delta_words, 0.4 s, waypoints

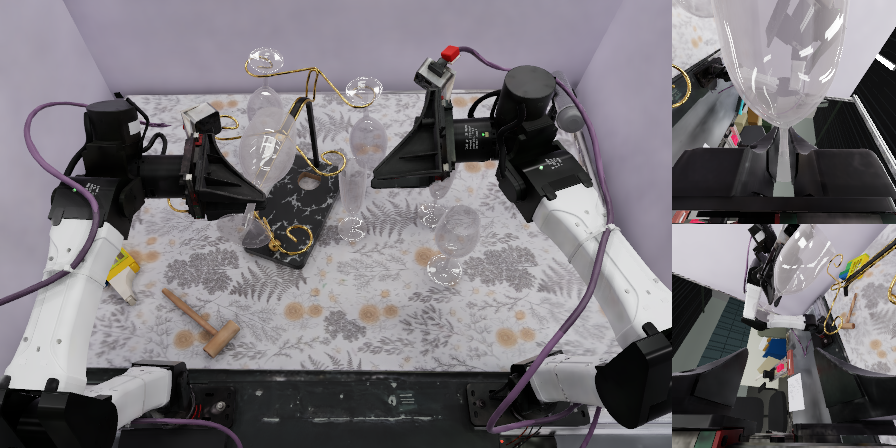R 47 535 404, -100 4 -3, 2 88 47, 91. L -116 537 370, 99 9 6, 8 -99 8, 11. Camera 940, -2 85 52, 100 2 0

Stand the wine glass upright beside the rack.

R left 4 down 2 near 7 tipnear 11 ccw 2 tipright 1 open 1 L right 37 down 11 near 14 tipaway 13 cw 3 tipleft 2 close 11
